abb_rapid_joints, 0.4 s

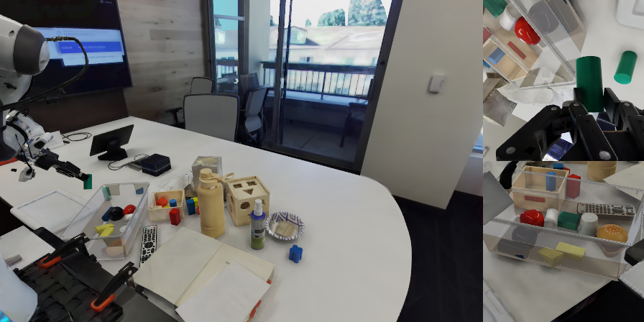R joints 35 52 29 -100 -77 110 106, 425 449 164, 55 -41 -73, 11 90 -43, 28. Camera -10 -539 653, 78 45 -44, 49 -87 -1
MoveAbsJ [35.1,51.9,29.1,-99.8,-76.6,109.6,106.4], vmax, fine, tool0;
g_MoveTo 28.4;

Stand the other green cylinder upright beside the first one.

MoveAbsJ [46.9,65.9,18.5,-89.6,-97.6,110.3,145.8], vmax, fine, tool0;
g_MoveTo 0.0;
